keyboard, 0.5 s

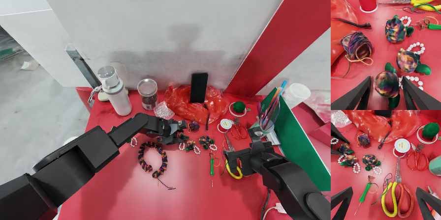R 251 514 135, -15 79 59, 97 0 25, 99. L 67 642 230, 74 67 -1, 0 0 -100, 49. Base. Camera 662, -1 87 50, 100 1 0

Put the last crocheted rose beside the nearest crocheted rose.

L> a2 r8 s1 e1 j1
